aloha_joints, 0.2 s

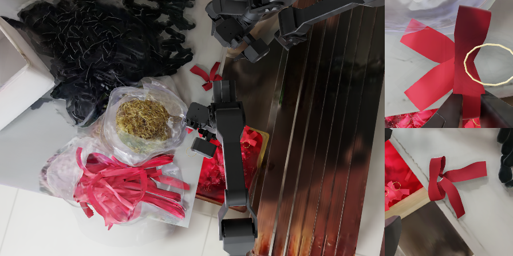R joints -37 53 48 -61 -16 -30, 176 -264 158, 28 39 -88, 81 -59 -1, 86. L joints -9 134 112 -63 -14 -63, 175 -61 44, 26 -1 -97, -16 -99 -3, 7. Camera 182 84 1322, 2 -10 -99, -97 -23 0
[-0.164, 2.333, 1.957, -1.108, -0.243, -1.101, 0.09, -0.648, 0.917, 0.845, -1.073, -0.281, -0.527, 1.00]

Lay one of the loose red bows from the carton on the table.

[-0.165, 2.330, 1.948, -1.097, -0.246, -1.097, 0.00, -0.648, 0.917, 0.845, -1.073, -0.281, -0.527, 1.00]
